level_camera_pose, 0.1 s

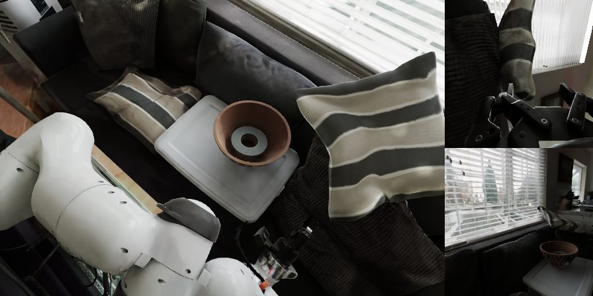R 289 766 143, 64 -44 64, -29 -90 -32, 84. Camera 1119, 0 89 45, 100 0 0
R572692286564456564471410468084

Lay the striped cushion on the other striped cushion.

R572694287565457563473410465084
